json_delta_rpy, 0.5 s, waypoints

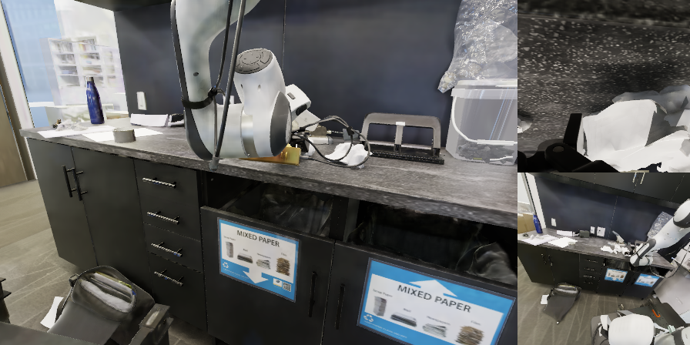R 732 -152 43, 76 -7 -65, 9 100 0, 88. Camera 34 -242 223, 92 21 -32, 23 -97 1

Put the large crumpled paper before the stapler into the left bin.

{"arm": {"position": {"x": 14.4, "y": -2.1, "z": -6.3}, "rotation": {"roll": -0.2, "pitch": -1.0, "yaw": -0.7}, "grip": 0.95}}
